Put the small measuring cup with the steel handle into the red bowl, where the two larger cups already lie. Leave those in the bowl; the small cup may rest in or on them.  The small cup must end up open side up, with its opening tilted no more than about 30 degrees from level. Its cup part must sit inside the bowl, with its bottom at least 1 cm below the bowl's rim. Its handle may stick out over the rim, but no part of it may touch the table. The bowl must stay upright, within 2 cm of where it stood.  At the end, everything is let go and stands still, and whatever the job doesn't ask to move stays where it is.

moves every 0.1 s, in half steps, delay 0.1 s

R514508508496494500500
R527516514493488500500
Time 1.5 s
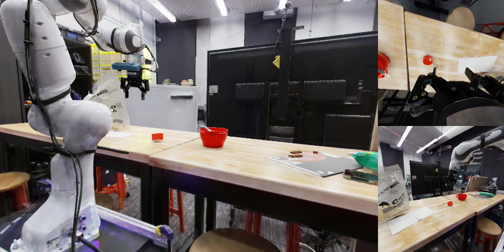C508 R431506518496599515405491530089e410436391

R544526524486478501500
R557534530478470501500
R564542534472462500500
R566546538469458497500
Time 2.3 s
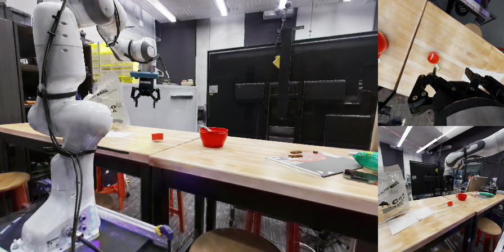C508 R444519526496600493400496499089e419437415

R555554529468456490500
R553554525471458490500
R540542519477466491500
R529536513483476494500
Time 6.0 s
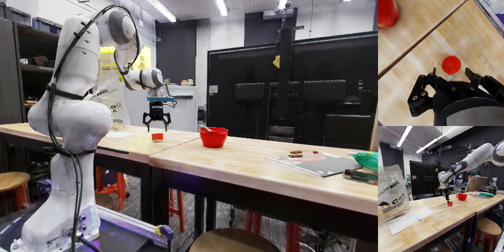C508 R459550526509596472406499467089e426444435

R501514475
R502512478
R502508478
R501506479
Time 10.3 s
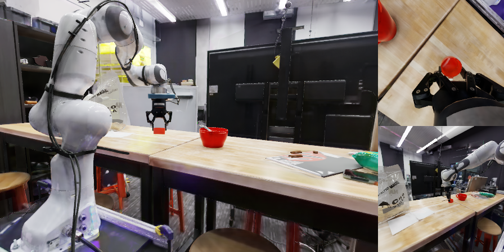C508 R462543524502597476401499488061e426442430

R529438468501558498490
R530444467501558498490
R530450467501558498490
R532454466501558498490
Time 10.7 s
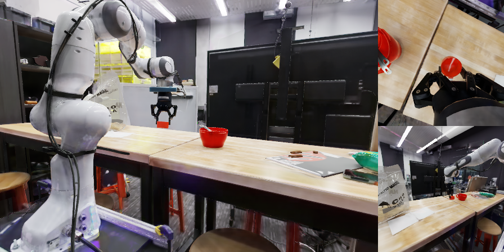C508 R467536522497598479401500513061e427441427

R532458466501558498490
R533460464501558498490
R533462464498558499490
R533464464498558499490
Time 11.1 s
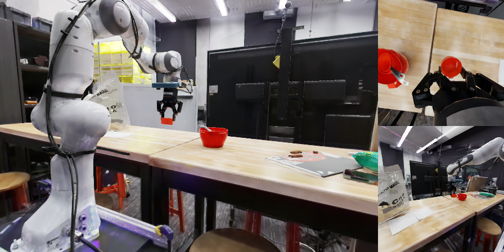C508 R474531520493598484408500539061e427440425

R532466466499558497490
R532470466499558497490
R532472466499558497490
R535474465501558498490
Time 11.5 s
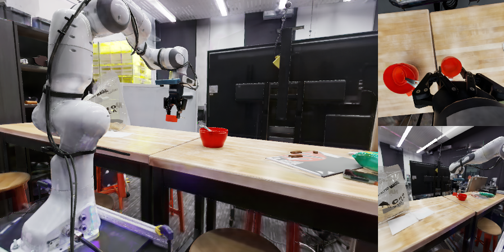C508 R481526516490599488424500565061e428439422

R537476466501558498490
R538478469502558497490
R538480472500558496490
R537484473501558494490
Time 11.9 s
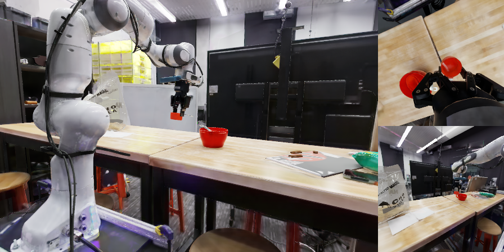C508 R487524513488599492442500581061e429439420

R539486474501558494490
R541488475501558494490
R542490474501558494490
R540490473501558494490
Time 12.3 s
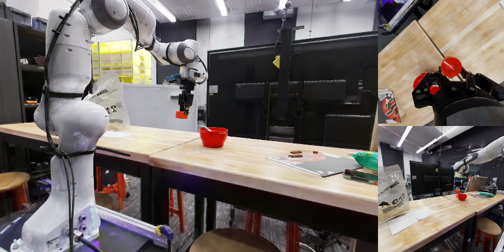C508 R495522510490599496469501595061e429439418

R540492473501558494490
R541492471501558494490
R542494469501558494490
R544494470500558493490
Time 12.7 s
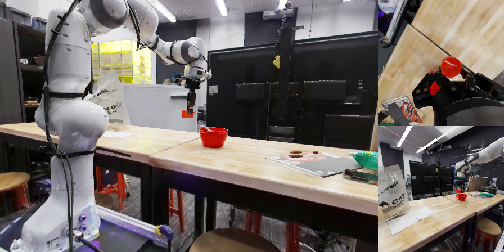C508 R502521508492600499492500600061e430439417

R545496469499558495490
R545498469497558493490
R550500467497558493490
R555500468495558492490
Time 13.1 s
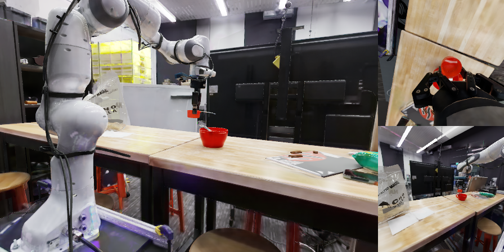C508 R509520505493600502520500598061e431439417

R559504468494556491490
R564506468494556491490
R571510468492556490490
R572512466491556492490
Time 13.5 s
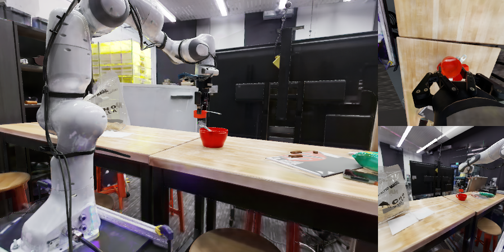C508 R518520501496600503549499587061e432439417

R556510473491542492490
R551510477491528495490
R546510479491518495490
R545508480491512495490
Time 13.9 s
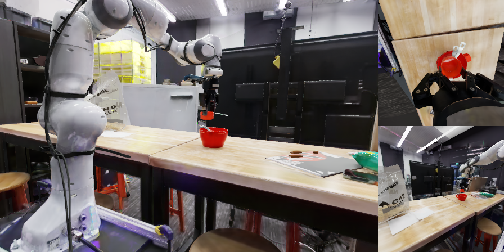C508 R525522498498600502562500578061e435440419

R540508480493510496490
R535508481493510496490
R530506481493508496490
R526506483493508496490
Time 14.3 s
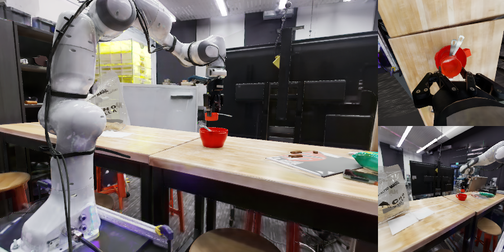C508 R530523496498600502565500576061e437441420

R525506485495508497490
R525506485495508497490
R523506486495506497490
R516504489495506497490
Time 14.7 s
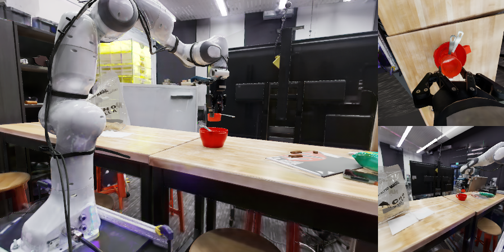C508 R532523495499600501566500575061e438442421

R511504490495504497490
R507502492495504497490
R505502491495504497490
R505502491495504497490
R505502491495504497490
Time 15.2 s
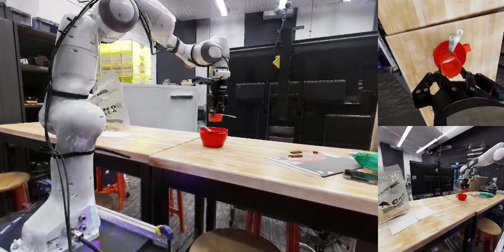C508 R533523495499600501567500575061e439442421

R504502493
R502500497
hold
hold
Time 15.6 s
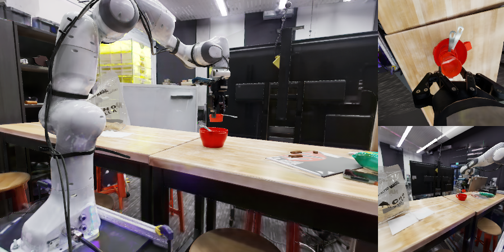C508 R534524494500600499568501574061e439442422

hold
hold
hold
hold
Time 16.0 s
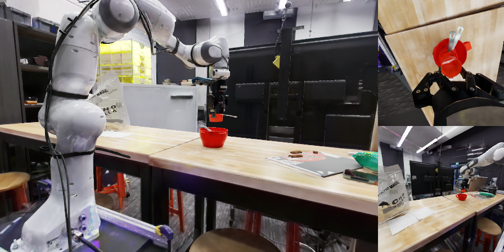C508 R534523494500600499568501574061e439442422

hold
R501520498
R502538497
R502556497
R499564497
R498552496
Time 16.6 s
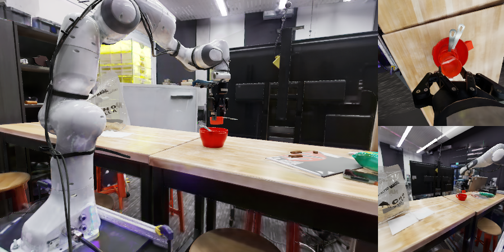C508 R535528494500600498568501573061e439443423

R495544497
R495536497
R493532496
R492530498
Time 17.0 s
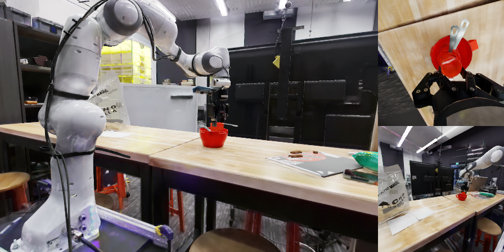C508 R535534494500600497568502573061e441443424

R492524498
R492522498
R492522498
R492522498
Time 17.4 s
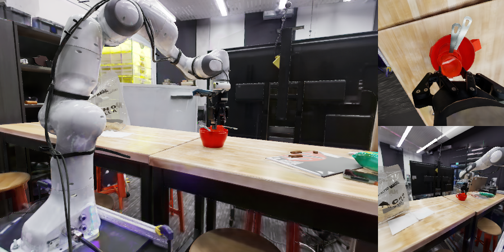C508 R535537493501600497568502573061e441444425

R491520499
R493518500
R493514500
R493510500
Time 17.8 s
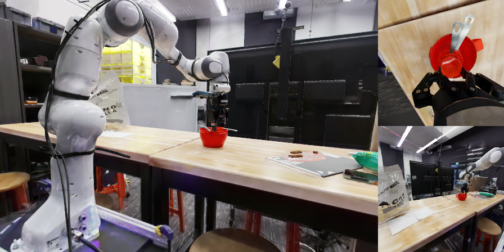C508 R535539493501600497568502573061e441444425

R491508499
R491508499
R491506499
R491502499
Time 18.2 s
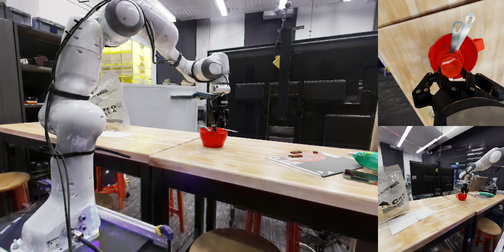C508 R535541493501600497568501573061e441444425

R491498499
R493494500
R496494500
R497496501
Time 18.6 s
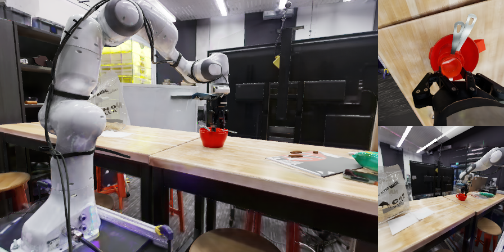C508 R534541493500600498568501574061e441444425

hold
hold
hold
hold
R500500500500500500514
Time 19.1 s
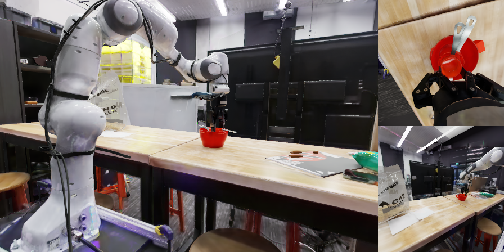C508 R534540493500600499567501574061e440443424

R500498500500500500514
R500480500500500500514
R500462500500500500506
R501430498
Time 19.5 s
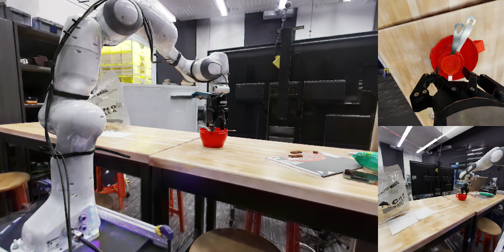C508 R534539494501600500567500574075e440443423

R501404498
R499386497498500503514
R500380496495500504514
R501416494495500504511
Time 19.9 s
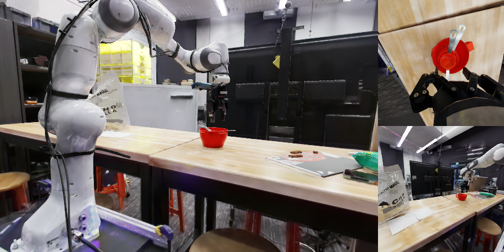C508 R534525494501600502567498574088e438442421

R503452495493500503500
R503484495493500503500
R503498495493500503500
R503500495493500503500
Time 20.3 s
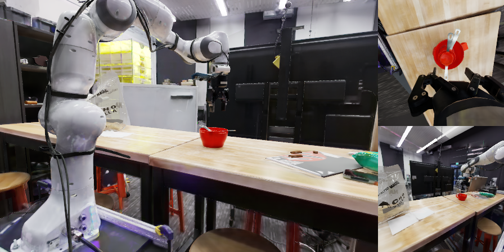C508 R534519494501600502567498574089e437441420

R503500495493500503500
R505500496495500501500
R508500498
R508500498
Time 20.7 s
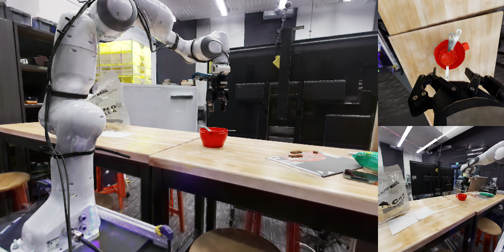C508 R533519494500600501567500574089e438441420

R505500499
R504500498
hold
R500498496
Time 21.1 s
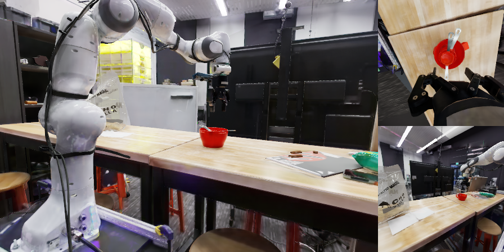C508 R534519494500600500567500574089e439442421

hold
hold
hold
hold
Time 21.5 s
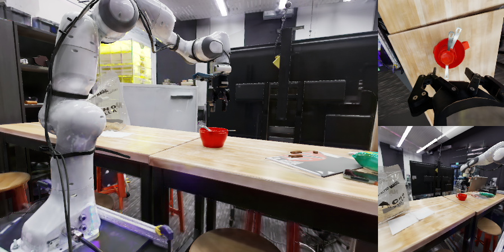C508 R535519493500600499567500574089e439442421

hold
hold
hold
hold
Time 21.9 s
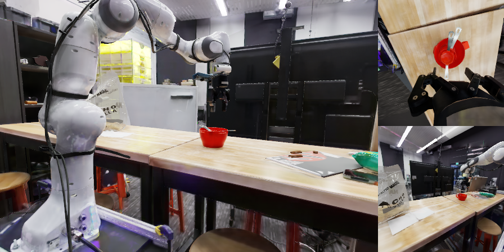C508 R535519493500600499567500574089e439442421

hold
hold
hold
hold
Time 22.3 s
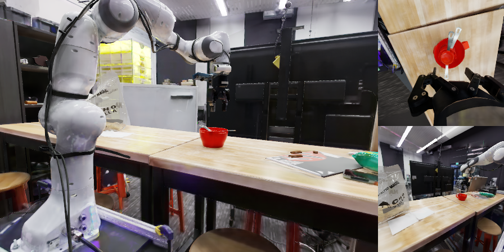C508 R535519493500600500567500574089e439442421

hold
hold
R498502499
R498502499
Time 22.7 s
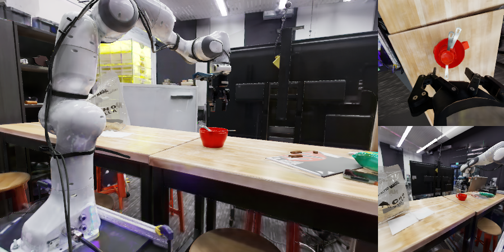C508 R535518493500600500567500574089e438442421

R497502501
done
